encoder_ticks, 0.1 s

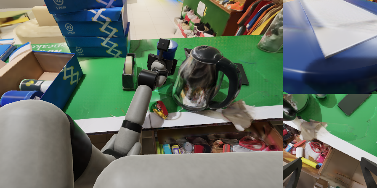R joints -131 89 -103 -93 44 53 -71, 334 -431 289, 36 20 -91, 51 -86 1, 88. L joints 3 -7 -27 -114 -9 43 -3, 627 -64 63, 87 -41 -28, -43 -90 0, 81. Torso joints 709. Base. Camera 63 63 446, 67 -2 -74, -3 -100 0
554,3063,873,987,2544,2651,1243,88,2081,1970,1745,753,1946,2532,2009,81,709,0,0,2048

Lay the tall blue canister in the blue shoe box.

554,3063,873,987,2544,2651,1243,90,2066,1962,1744,725,1946,2592,2009,75,709,0,0,2048
